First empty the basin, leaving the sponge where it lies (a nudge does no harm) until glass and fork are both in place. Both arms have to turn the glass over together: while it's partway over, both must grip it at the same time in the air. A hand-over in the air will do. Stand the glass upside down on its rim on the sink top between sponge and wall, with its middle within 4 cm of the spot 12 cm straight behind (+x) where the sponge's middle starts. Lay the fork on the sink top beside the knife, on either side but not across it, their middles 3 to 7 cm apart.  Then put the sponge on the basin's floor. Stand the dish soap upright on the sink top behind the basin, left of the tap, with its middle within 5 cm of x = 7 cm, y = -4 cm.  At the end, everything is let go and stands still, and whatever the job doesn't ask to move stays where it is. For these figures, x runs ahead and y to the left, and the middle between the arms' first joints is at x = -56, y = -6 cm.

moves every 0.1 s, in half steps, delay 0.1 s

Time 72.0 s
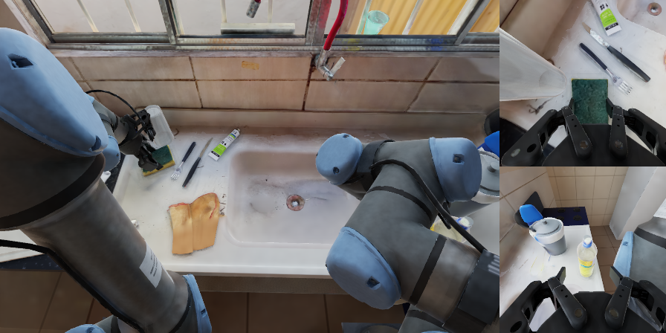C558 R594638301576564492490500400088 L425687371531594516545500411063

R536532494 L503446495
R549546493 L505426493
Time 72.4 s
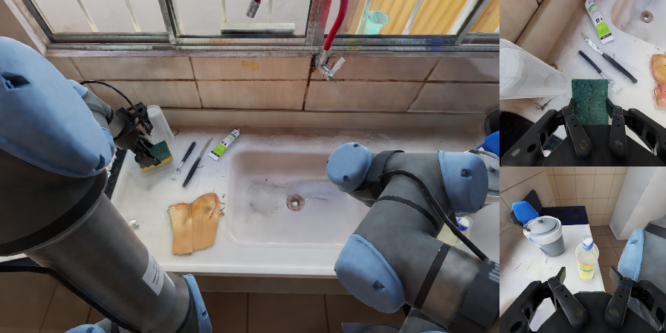C558 R600644300576564492490500400088 L426677370531594516545500411063

R555548492 L595470462
R543538494 L617488456
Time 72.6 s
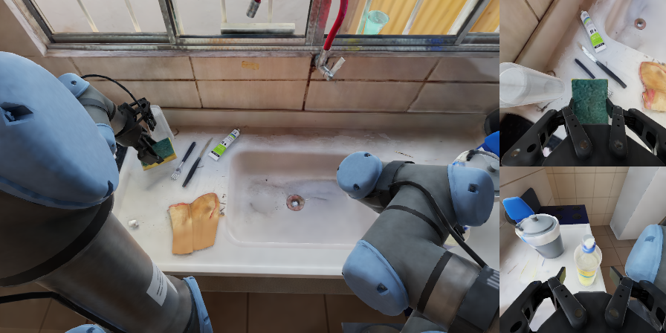C558 R606649299576564492490500400088 L432673368531594516545500411063

R530526496 L639500449
R525522496 L640500448
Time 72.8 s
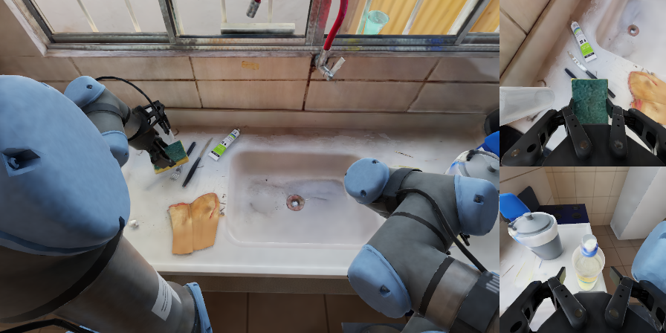C558 R609652299576564492490500400088 L443672364531594516545500411063

R514512498500500500460 L644500445
R507504500500500500460 L644500445
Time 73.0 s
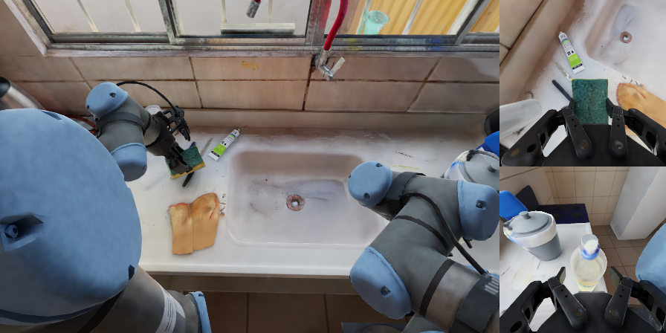C558 R611653299576564492490500400087 L456672359531594516545500411063

R500500500500500500460 L643498447
R499500502500500500460 L643498447
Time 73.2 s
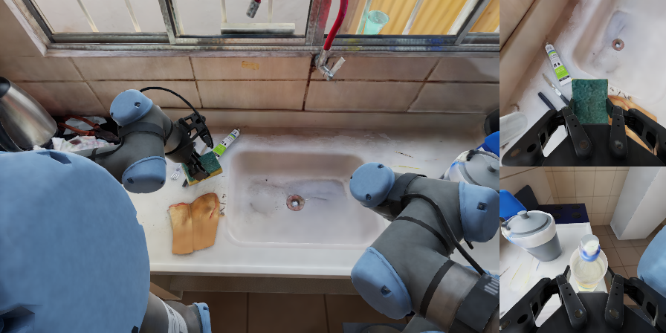C558 R611654298576564492490500401063 L469672354531594516545500411063

R500500500500500500460 L643500447
R500500500500500500460 L644500445
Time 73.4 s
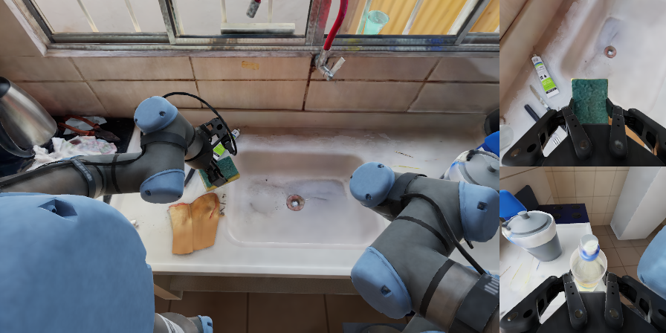C558 R611654299576564492490500401053 L482672349531594516545500411063

R500500500502500501460 L637510448
R500500500502500501460 L631520451
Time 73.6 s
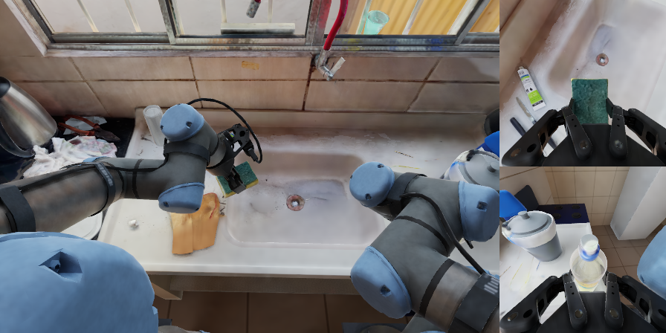C558 R611654299576564492490500401053 L495672345531594516545500411063

L607550460
L588570469
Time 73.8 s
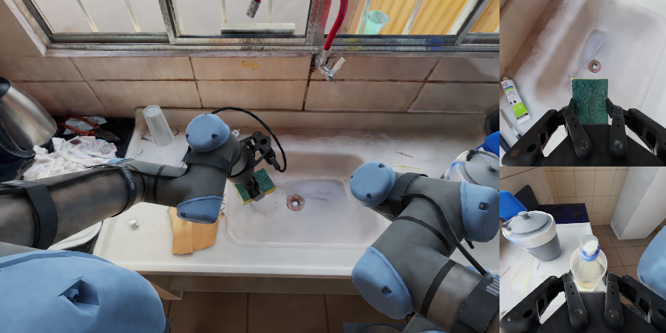C558 R611653299576564492490500401053 L506674340531594516545500411063

L554600479
L532612486
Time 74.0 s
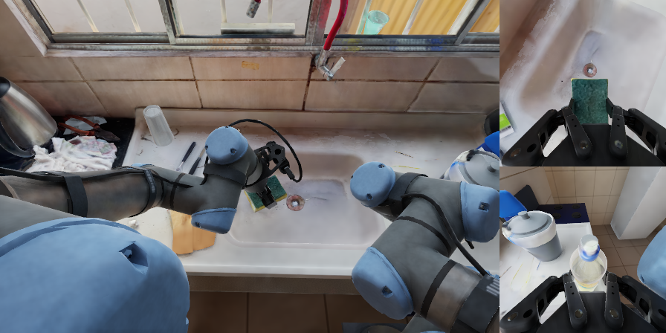C558 R611653299576564492490500401053 L514681338531594516545500411063

L509620494
L504618498
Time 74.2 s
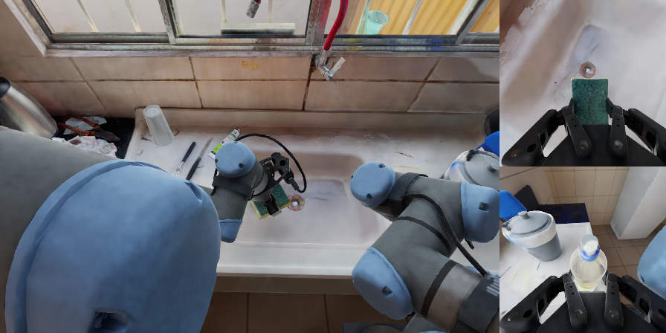C558 R611654299576564492490500401053 L516691337531594516545500411063

L500596497
L500578497
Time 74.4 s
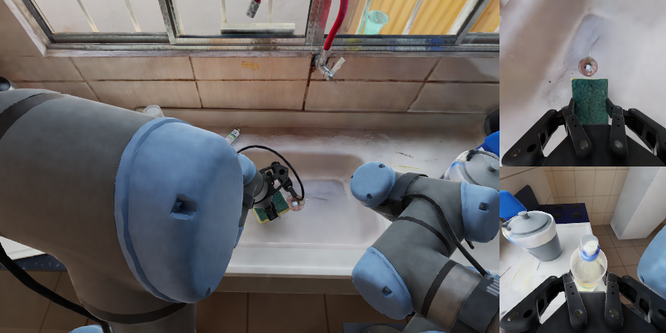C558 R611654299576564492490500401054 L516701337531594516545500411063

L500550497
L500540500
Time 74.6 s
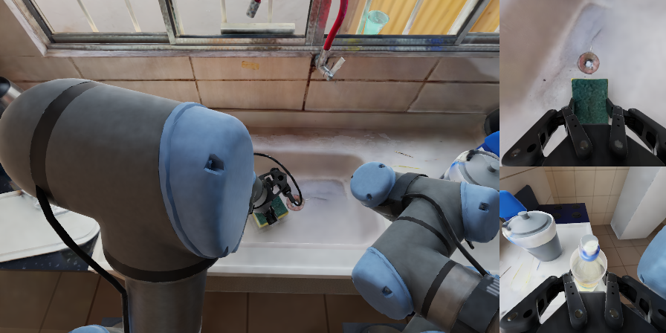C558 R611654299576564492490500401054 L516707336531594516545500411063

L499518502
L499510502
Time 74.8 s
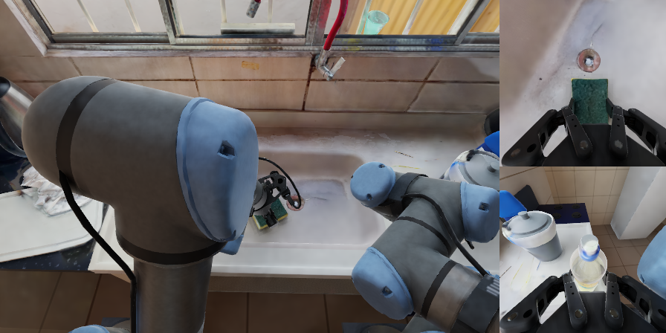C558 R611654299576564492490500401054 L516710336531594516545500411063

hold
hold
